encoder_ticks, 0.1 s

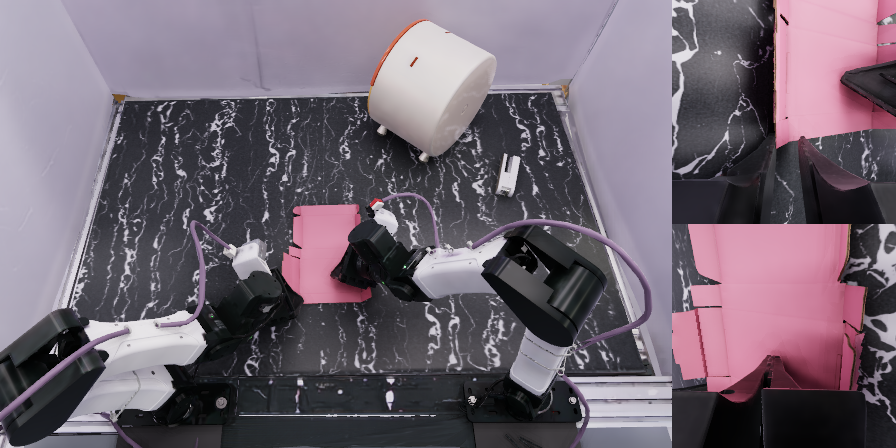R joints 50 101 42 13 6 59, 256 18 19, 54 47 -69, 0 -83 -56, 0. L joints -51 67 13 11 -19 -57, 194 108 24, 70 -35 -62, 3 -86 51, 20. Camera -183 21 946, 51 0 -86, -1 -100 0
2622,3193,2531,2200,2122,2719,0,1470,2806,2198,2176,1833,1402,20

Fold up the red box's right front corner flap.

2624,3197,2529,2186,2125,2711,0,1427,2849,2279,2065,1759,1420,19
